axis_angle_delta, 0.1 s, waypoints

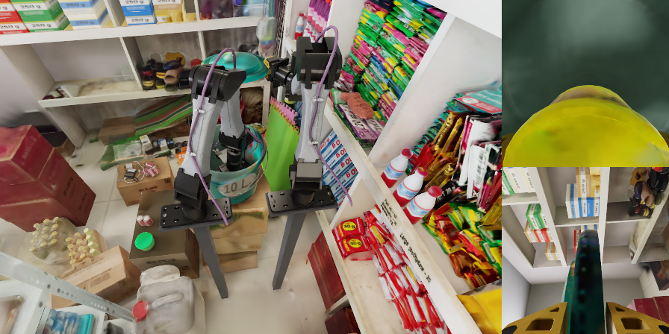R 527 -147 186, 87 49 -2, -5 4 -100, 21. L 238 35 -134, 13 9 -99, 51 -86 -1, 81. Camera -373 54 638, 64 -10 -76, -15 -99 0

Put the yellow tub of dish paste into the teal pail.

right position: 0.0 0.0 0.0; rotation: -0.36 -0.14 0.92 0.4; gripper: 0.0
left position: 0.0 0.0 -0.8; rotation: 0.05 -0.97 -0.25 0.3; gripper: 4.0
